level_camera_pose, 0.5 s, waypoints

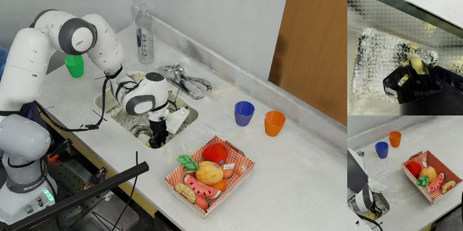R -51 1399 1044, 6 98 -20, -43 -16 -89, 35. Camera 1288, 0 75 66, 100 0 0
R487850511506598480457484411035

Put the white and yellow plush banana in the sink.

R487850511506598480457484411074
